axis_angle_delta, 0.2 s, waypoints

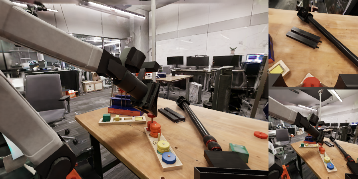R 331 4 87, 81 1 -59, 7 -100 7, 32. Camera -11 -314 276, 63 75 -21, 76 -64 -3

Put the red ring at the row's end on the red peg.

position: 0.1 0.1 -0.3; rotation: 0.83 0.07 -0.55 1.6; gripper: 0.0
